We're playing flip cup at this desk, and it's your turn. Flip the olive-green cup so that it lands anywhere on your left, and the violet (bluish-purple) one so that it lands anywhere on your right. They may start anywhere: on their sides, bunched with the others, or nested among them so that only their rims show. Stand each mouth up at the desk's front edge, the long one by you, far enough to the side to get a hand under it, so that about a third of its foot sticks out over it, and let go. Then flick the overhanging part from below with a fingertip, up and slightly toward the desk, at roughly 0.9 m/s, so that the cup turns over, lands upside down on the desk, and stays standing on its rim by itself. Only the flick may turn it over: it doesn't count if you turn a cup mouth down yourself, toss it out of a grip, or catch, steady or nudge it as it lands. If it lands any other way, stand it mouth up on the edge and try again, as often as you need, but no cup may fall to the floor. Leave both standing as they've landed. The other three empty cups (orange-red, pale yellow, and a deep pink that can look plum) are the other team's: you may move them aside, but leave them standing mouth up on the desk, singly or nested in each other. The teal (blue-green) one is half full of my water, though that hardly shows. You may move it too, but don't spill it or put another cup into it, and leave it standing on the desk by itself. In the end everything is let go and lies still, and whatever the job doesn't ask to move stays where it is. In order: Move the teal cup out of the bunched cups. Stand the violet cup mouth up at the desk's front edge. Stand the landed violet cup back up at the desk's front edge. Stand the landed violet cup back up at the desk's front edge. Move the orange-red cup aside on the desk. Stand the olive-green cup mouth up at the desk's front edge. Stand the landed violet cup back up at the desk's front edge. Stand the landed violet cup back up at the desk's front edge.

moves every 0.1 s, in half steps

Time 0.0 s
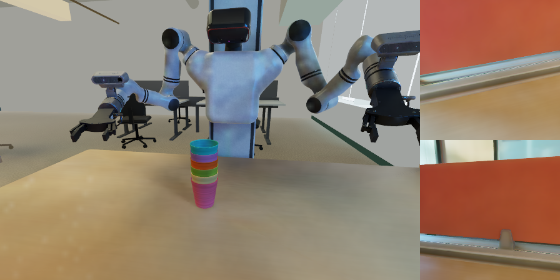C515 R432527362513529405401500486064e456517476 L589520336467554423409503541065e603513433

R512498496500496500500e497500496
R548490482500484500500e489500486
R596480468500468500500e477500471
R640472462501454504500e466498457
R672468471501442508500e460494442
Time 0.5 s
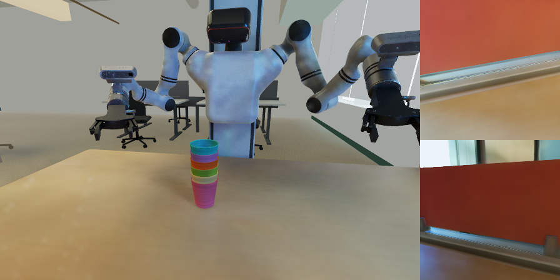C515 R455523356537530412408499461064e452516469 L589520336467554423409503541065e603513433

R695468490504432512500e455488426
R699474515507426517500e453480413
R690486543509422527500e455472402
R665500566510424537500e460462395
R631514582510428545500e468452394
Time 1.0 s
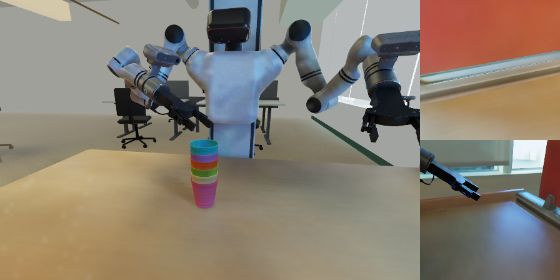C515 R502521366574549455453491412064e442509446 L589520336467554423409503541065e603513433

R590522588507432552500e476442394
R546528584505440556500e485434399
R508530570504450558500e492428406
R478526552500458559500e500426415
R459516535497468557500e506428426
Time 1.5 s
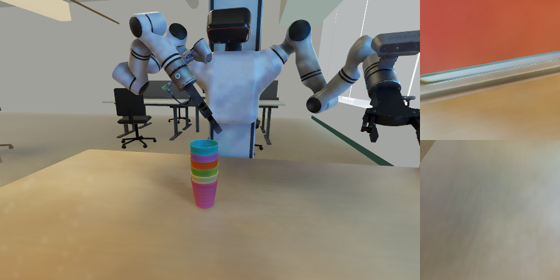C515 R508528385553584490504486401064e439493423 L589520336467554423409503541065e603513433

R450506518496476551500e510434439
R450498506493482542500e511444454
R459496499493488532500e509458468
R475496498495494519500e505474481
R489496498499498508500e503488491
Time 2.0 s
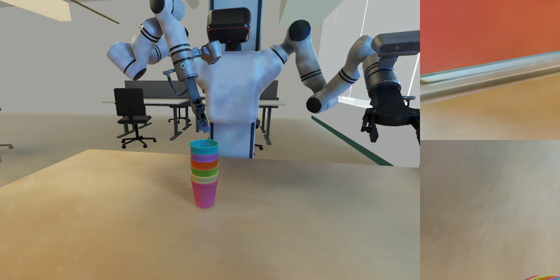C515 R499528386529595492520486403064e441482414 L589520336467554423409503541065e603513433

R496498499
hold
hold
hold
R498508498500500500460
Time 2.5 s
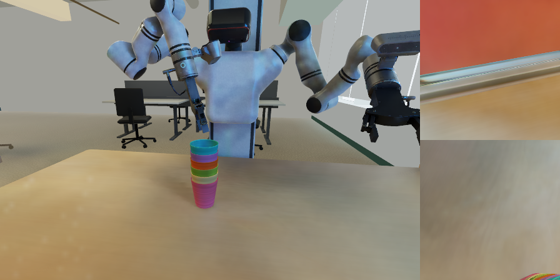C515 R499528386528596492521486403059e441482414 L589520336467554423409503541065e603513433

R495514497500500498460
R493520497500502498469
R493520497500502500488e477496510
R493520497e477492510
R491516493
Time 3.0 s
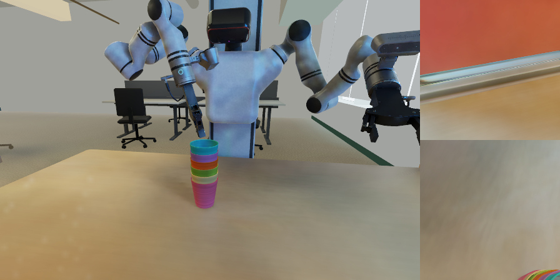C515 R497532386528596492520486403022e438482416 L589520336467554423409503541065e603513433

R497520496
R502520498
R506518499
R506516499
R506514499
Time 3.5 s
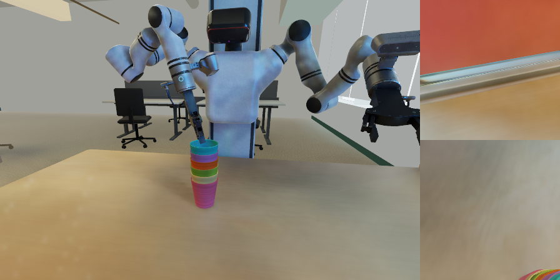C515 R498537385528596492520486403022e438484417 L589520336467554423409503541065e603513433

R504514499
R504514499
R502510500
R502504500
hold
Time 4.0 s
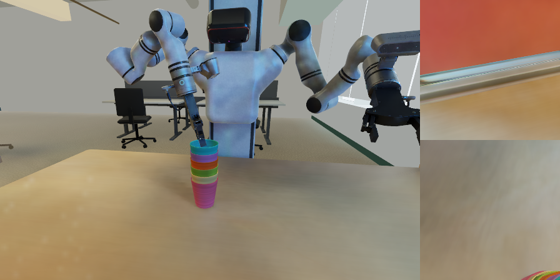C515 R498538385528596492520486403022e438485418 L589520336467554423409503541065e603513433

hold
R502502500500500500478
R502502500500500500478
R500500500500500500488
hold
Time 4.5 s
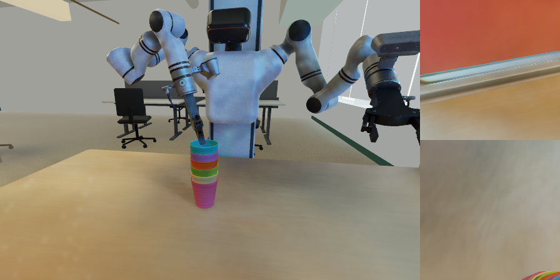C515 R498539385528596492520486403003e438485417 L589520336467554423409503541065e603513433

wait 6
R500480500
R500460500
R502470498
R500490498
hold
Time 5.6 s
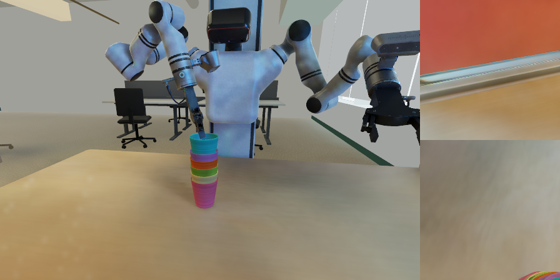C515 R498534385528596492520486403003e438482415 L589520336467554423409503541065e603513433

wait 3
R500478500
R500456500
R500436498
R498430498
R485438492498502500498e480440489
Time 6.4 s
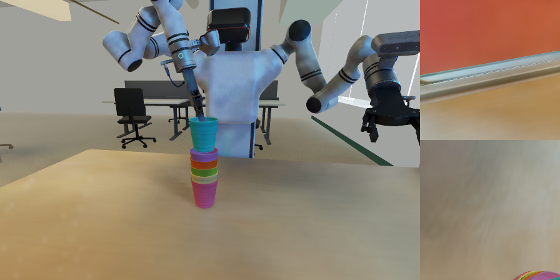C515 R498521385528596492520486403003e438475412 L589520336467554423409503541065e603513433

R472450488498506500498e468442501
R448470478498512500498
R435486474500514500498
R448498482500512502498
R451510486500512500498e464490526
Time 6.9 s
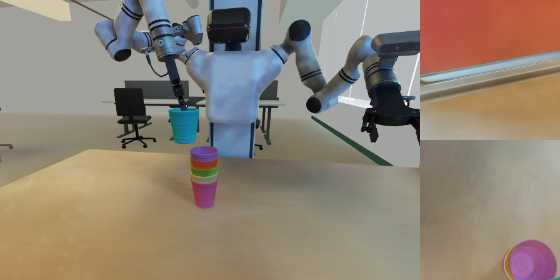C515 R486516381527596489512485402003e430468415 L589520336467554423409503541065e603513433

R442520481500512500498e459496533
R434524479500514502498
R442534479500514500498
R446544481500514500498
R446550483500514500498
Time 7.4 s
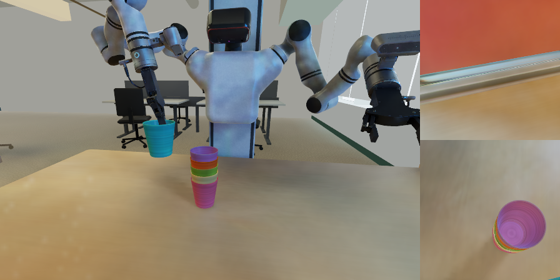C515 R472524376526596486502485401003e423471423 L589520336467554423409503541065e603513433

R455556485500510500498
R459562487502510500498
R464564488502510500498
R478568491
R492572499
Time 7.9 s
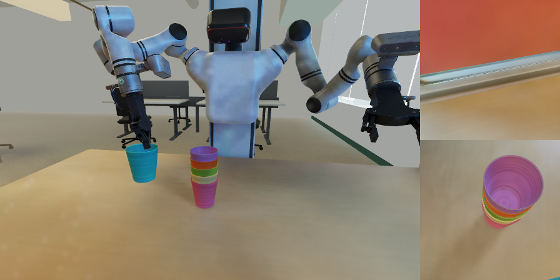C515 R463540373524596485495486401003e421478429 L589520336467554423409503541065e603513433

R500564500
R498560500
R500558498
R500538500
R500530498
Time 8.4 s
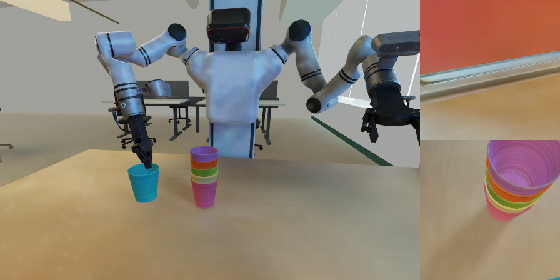C515 R463552373524596486495486401003e422485432 L589520336467554423409503541065e603513433

R500534498
R498538502
R500526500
R500520498
R500518498
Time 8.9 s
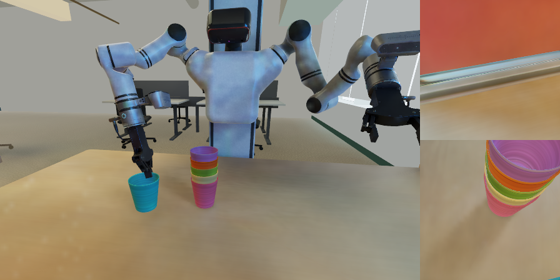C515 R462559373525596485495486401003e424488433 L589520336467554423409503541065e603513433

R500518500
R502516500
R502516500
R500516500
R500512500
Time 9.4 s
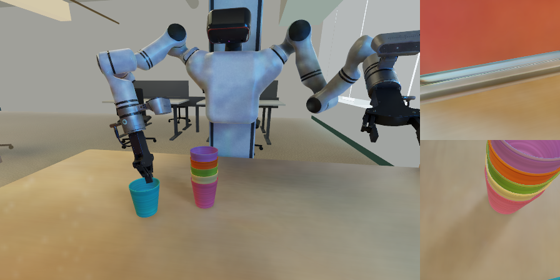C515 R462563373525596485495486401003e424489434 L589520336467554423409503541065e603513433

R500506500
hold
hold
hold
R500502500500500500520
R500502500500500500520
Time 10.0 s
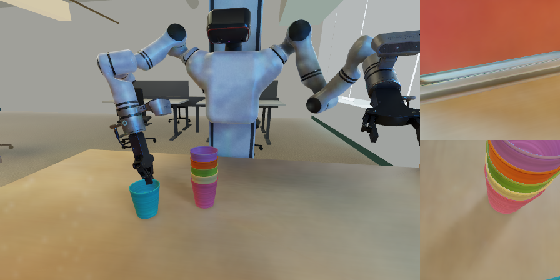C515 R462563373525596485495486401012e424490434 L589520336467554423409503541065e603513433

R500500500500500500516
hold
hold
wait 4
R491468506
R484434511
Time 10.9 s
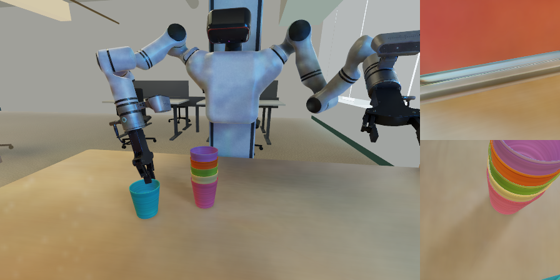C515 R462559374525596485495486401022e424488433 L589520336467554423409503541065e603513433

R495402505505508495500
R510388500511514490500
R544394487512514486500
R566408485516514485500
R576438483512512486500
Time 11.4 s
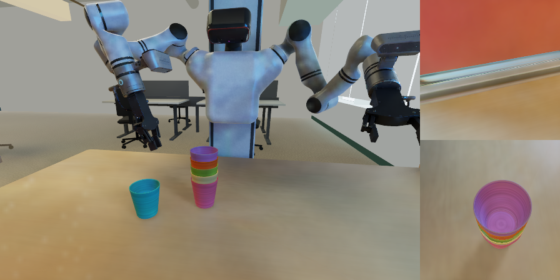C515 R470536372533594492481498402022e424477424 L589520336467554423409503541065e603513433

R570466482509508490500
R562482486511508490500
R559482486509506490500
R545486490505504493500
R537492494505504495500
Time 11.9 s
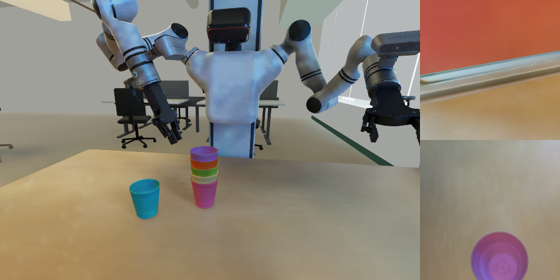C515 R483531369539592496474507404022e431475417 L589520336467554423409503541065e603513433

R532498497505506495500
R530500497505506495500
R524500498505504495500
R520498497503502495500
R520498497503502495500
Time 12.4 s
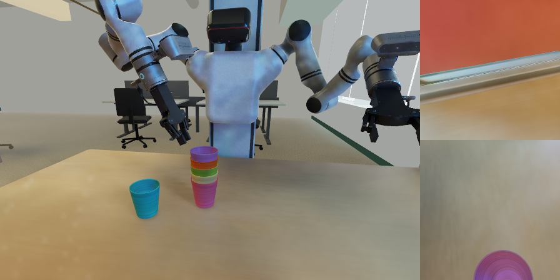C515 R489531368542591498470512405022e434475415 L589520336467554423409503541065e603513433

R520498497503504495500
R520498499
R516498499502502498500
R510498498
R504498499
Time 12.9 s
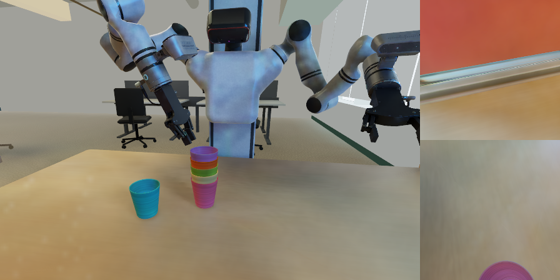C515 R491531368544590499469514406022e436476414 L589520336467554423409503541065e603513433

hold
hold
R514518500
R522534498
R520538501
R516530501
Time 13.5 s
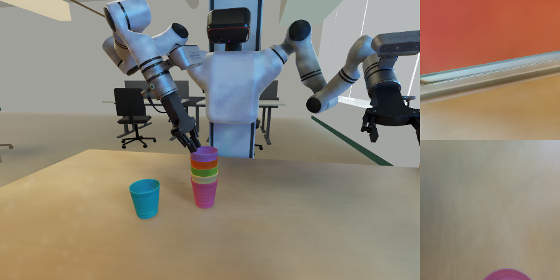C515 R495536368544590499469514406022e438478414 L589520336467554423409503541065e603513433

R508516501
R506514499
R508516499
R506516501
R506514501
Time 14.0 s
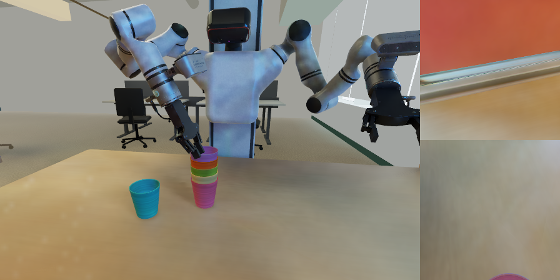C515 R497540368544590499469514406022e439481414 L589520336467554423409503541065e603513433

R506514499
R506516499
R504514499
R502508500
hold
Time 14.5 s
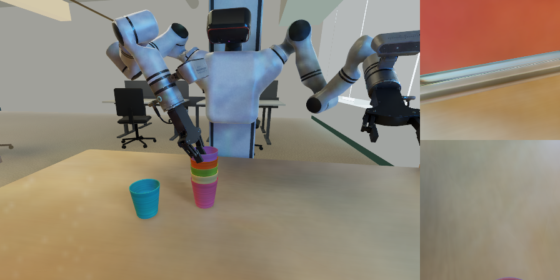C515 R498543368544590499469514406022e440482414 L589520336467554423409503541065e603513433

hold
hold
R498502500500498498478
R500502500500498498478
R500500500502502500488
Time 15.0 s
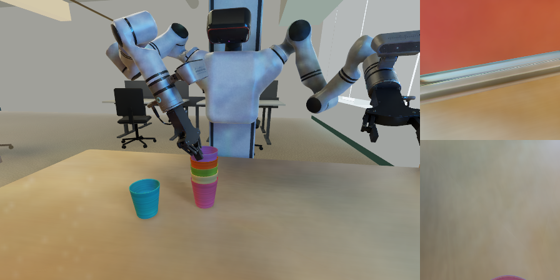C515 R498543368544590499469514406003e440482414 L589520336467554423409503541065e603513433

hold
hold
hold
hold
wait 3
R500462500
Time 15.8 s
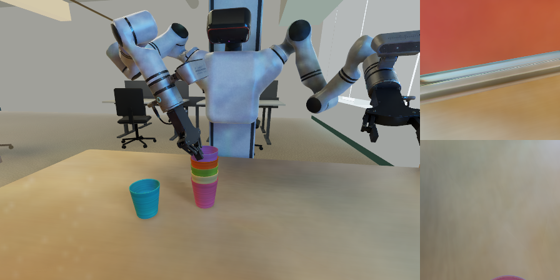C515 R498542368544590500469515406003e440481414 L589520336467554423409503541065e603513433

R500424500
R500404498
R498406498
R482428515
R467448534
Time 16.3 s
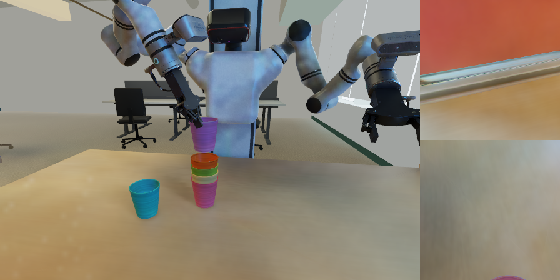C515 R497521370545589499469515406003e438472411 L589520336467554423409503541065e603513433

R460478539
R466492530
R474500527
R479500522
R483500517
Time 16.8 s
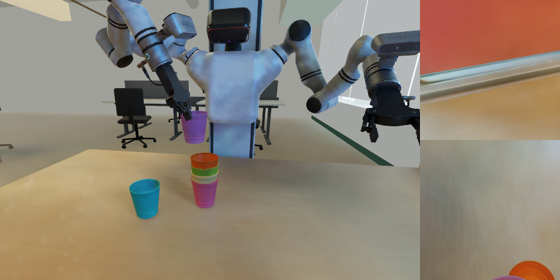C515 R490519377545590499469515406003e431472416 L589520336467554423409503541065e603513433

R486500512
R488500510
R489500510
R490500512
R490500512
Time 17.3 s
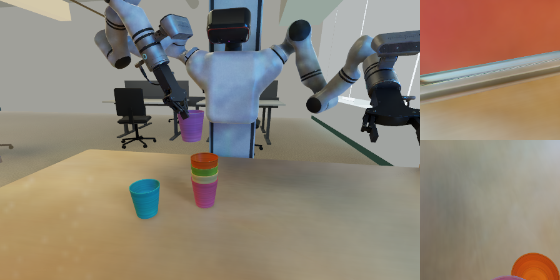C515 R488519380545589499469515406003e429473418 L589520336467554423409503541065e603513433

R491500506
R496500501
hold
hold
R496504503e495502505
R490510512504498497498e490504512
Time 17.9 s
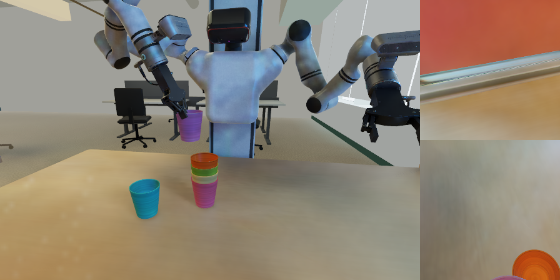C515 R487519381545589500470515406003e427473420 L589520336467554423409503541065e603513433

R484520523507496495498e481508521
R475528533511496492498e473508531
R469534544514498488498e464510542
R464538555515500483498e458510554
R460540561517500481498e456510564
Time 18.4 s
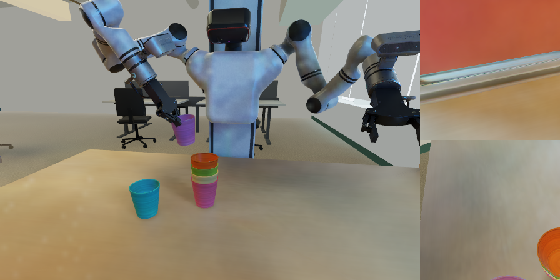C515 R481527392554583511477528407003e420476430 L589520336467554423409503541065e603513433

R458538566518504477498e457506572
R457534568516510475498e457502582
R453532571514516473498e459498592
R451530569512522472498e464492597
R444530566510530474498e470486602
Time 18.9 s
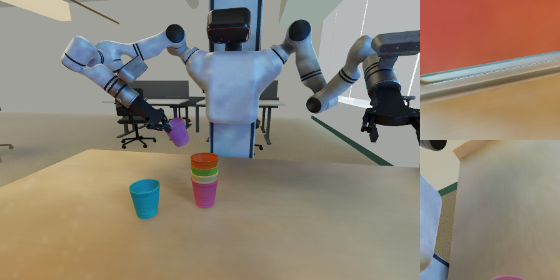C515 R470535410574566513477543413003e410475451 L589520336467554423409503541065e603513433

R439530561507536479498e477480603
R429532561503540483498e485472602
R417536562500546490498e490464601
R408538566500548498498e498456598
R397542574501548506498e505452588
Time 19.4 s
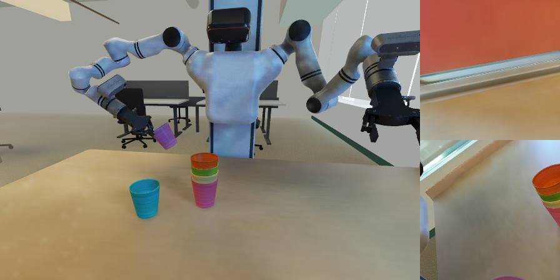C515 R453543424581557487456546423003e407468474 L589520336467554423409503541065e603513433

R388542584502548514498e512448581
R384540596504546524498e516444574
R383534611507542529498e519442566
R385528623509536531498e521444553
R392522630512530533498e521448543
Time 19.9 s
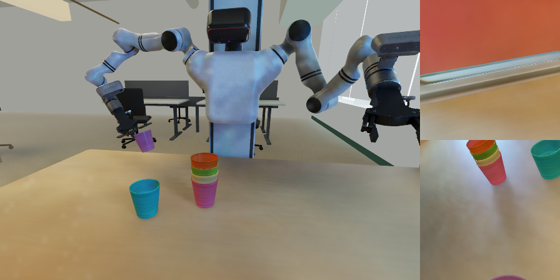C515 R422552452555573461421531447003e411454492 L589520336467554423409503541065e603513433

R402512628515524532498e520450535
R416502626517520532498e521454527
R430496613515516528498e518458521
R447492598514512522498e514470514
R459492572511508516498e510480509
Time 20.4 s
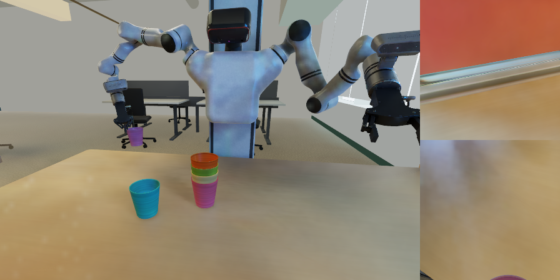C515 R405553477532587463409517461002e415444498 L589520336467554423409503541065e603513433

R477494542508504509498e505490505
R491498518e502496502
R499500506
R501500506
R501500504
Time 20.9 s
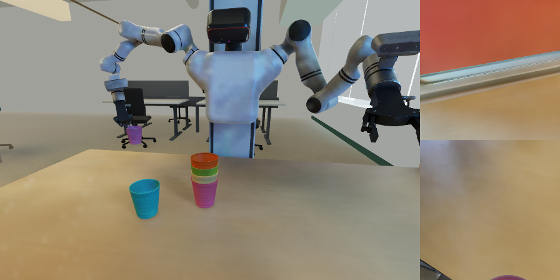C515 R402552482528590465408514463002e416443499 L589520336467554423409503541065e603513433

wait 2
R501520504
R501534504
R504538501
R504530499502500500498
R502526500
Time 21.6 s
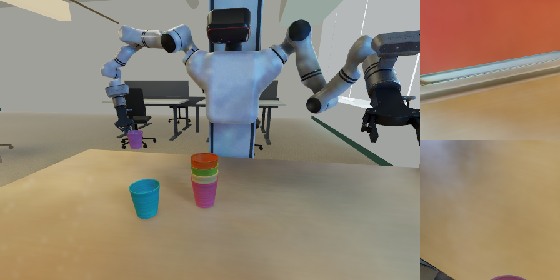C515 R402558483527590466408514464002e416448499 L589520336467554423409503541065e603513433

R502520500
R502512502
R500512502
R500514500
R502516498
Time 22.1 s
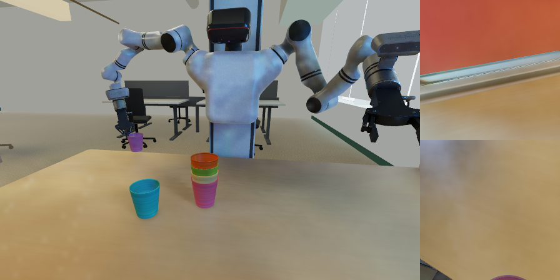C515 R402562483527590466408515464002e415451500 L589520336467554423409503541065e603513433

R502516500
R500510500
R502504500
R500502500
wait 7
R500500500500500500540
